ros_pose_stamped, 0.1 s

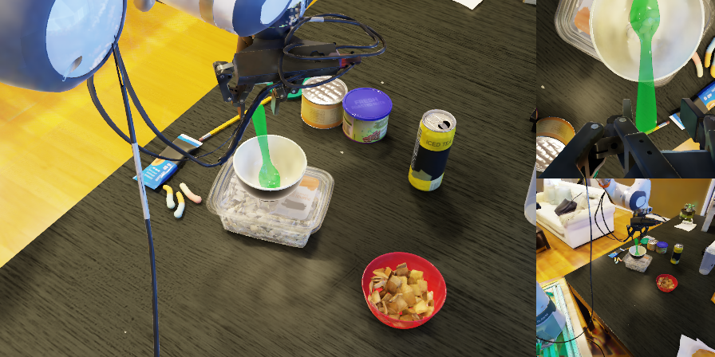R 619 242 184, 0 11 -99, -88 47 5, 49. Camera 107 -359 862, 46 52 -73, 75 -66 0
pose: {position: {x: 0.6189, y: 0.2415, z: 0.1844}, orientation: {x: -0.515, y: 0.855, z: 0.047, w: 0.027}}
gripper: {position: 0.0487}

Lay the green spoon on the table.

pose: {position: {x: 0.6263, y: 0.2441, z: 0.1684}, orientation: {x: -0.508, y: 0.860, z: 0.041, w: 0.035}}
gripper: {position: 0.0483}
